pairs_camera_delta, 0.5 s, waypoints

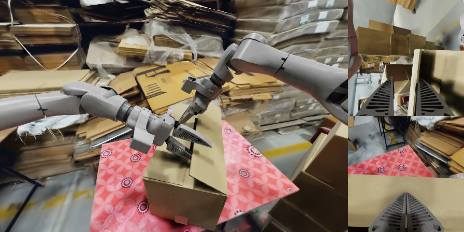R 31 29 653, -50 64 58, 19 -57 80, 0. L 84 108 436, 89 45 9, -43 75 50, 59. Base. Camera 662, -1 -83 -55

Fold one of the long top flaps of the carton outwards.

R: position x=+0 y=+0 z=+0 | L: position x=+78 y=-44 z=-47 rotation rx=-1.9 ry=+4.4 rz=-2.6 grip=+1
